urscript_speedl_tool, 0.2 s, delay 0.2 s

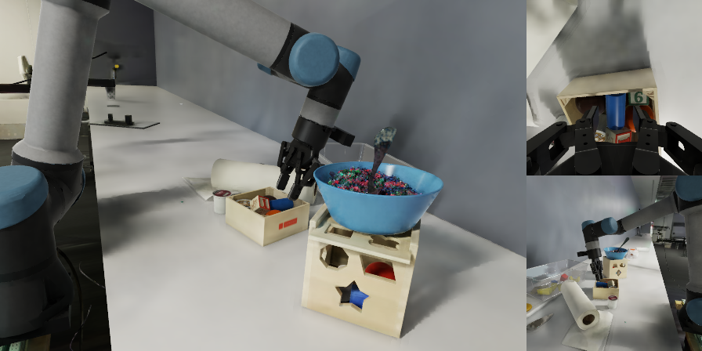R 68 261 726, -31 95 -1, 48 14 -87, 41. Camera 350, 2 31 95, 100 -5 0

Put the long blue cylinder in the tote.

speedl(in_tool([0.001, 0.001, 0.051, 0.02, -0.01, 0.00]), a=5)
rq_move(133)
